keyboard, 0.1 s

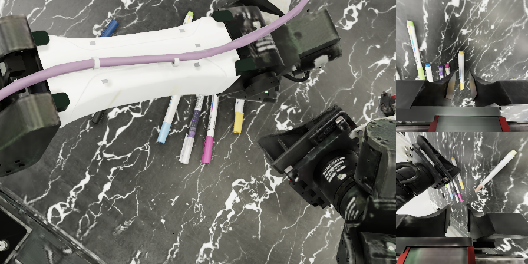R 97 660 109, -29 71 65, 61 65 -44, 39. L 59 734 221, 5 92 38, 99 1 -14, 32. Camera 760, -2 98 19, 100 2 0

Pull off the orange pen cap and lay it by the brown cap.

R> x1 L> f4
